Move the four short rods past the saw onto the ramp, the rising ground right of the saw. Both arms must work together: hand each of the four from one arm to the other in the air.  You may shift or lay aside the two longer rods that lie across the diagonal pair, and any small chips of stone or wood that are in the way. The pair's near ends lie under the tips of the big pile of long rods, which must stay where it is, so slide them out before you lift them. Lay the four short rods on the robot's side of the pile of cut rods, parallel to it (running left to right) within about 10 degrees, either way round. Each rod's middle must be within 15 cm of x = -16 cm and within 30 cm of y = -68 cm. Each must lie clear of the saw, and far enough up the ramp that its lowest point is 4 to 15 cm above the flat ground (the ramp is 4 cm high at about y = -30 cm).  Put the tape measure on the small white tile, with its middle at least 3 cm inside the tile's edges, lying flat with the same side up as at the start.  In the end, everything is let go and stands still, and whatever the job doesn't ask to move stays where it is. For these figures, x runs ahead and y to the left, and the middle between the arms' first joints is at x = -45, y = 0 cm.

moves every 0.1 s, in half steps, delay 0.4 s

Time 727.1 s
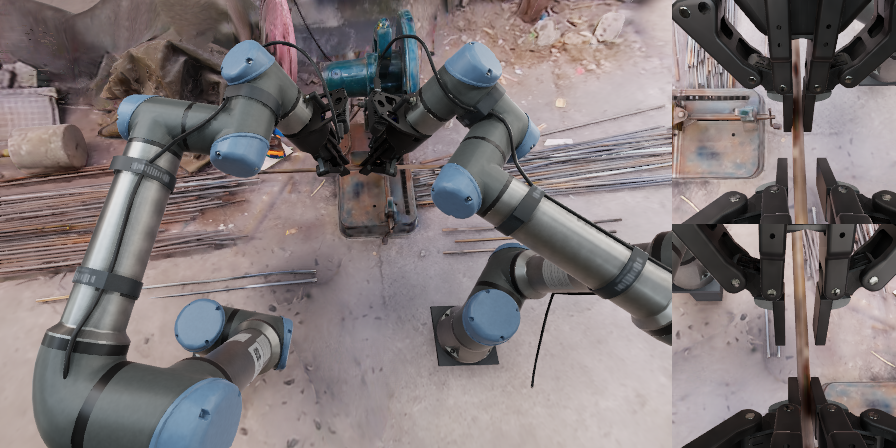C563 R514671368450587499496500600009 L504668368550587502503500400021

hold
hold
R504500506
R520506523
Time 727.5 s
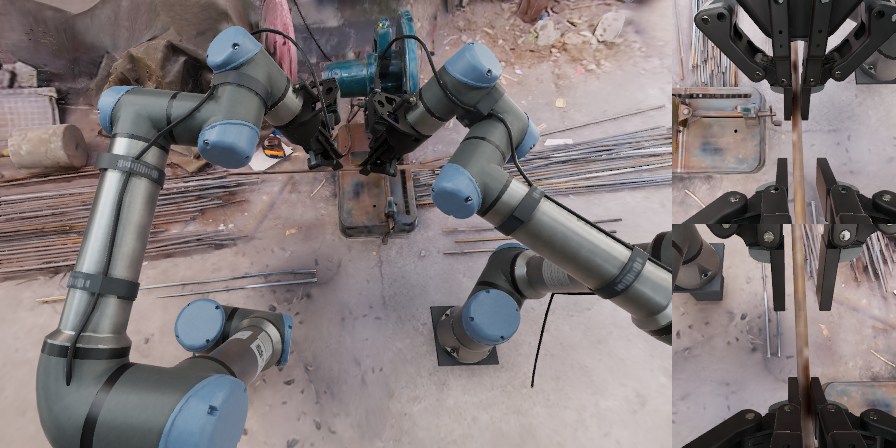C563 R514671368450587498496500600009 L501664368550587502503500400021

R545514545502500496491
R571520567503500492491
R594526579503498490491
R617530586501498492491
R637532584
R652530579498500496491
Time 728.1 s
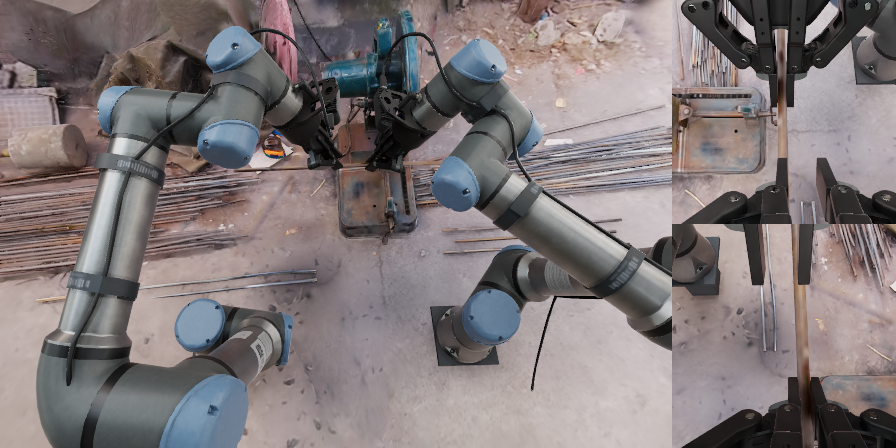C563 R521674374452588499496499600009 L500664368550586502504500400021

R662530570
R665528556498500502491
R661526540498500506491
R652522527499500508491
